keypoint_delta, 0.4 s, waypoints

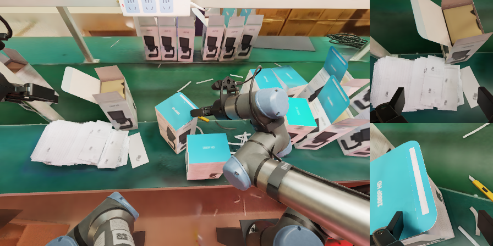R 74 522 388, -50 74 46, 85 32 41, 87. L -384 336 283, -3 88 48, 100 2 4, 88. Camera 755, 2 84 54, 100 -2 0

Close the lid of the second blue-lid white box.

R530504524497498499506502500 L500500500504500500495500500
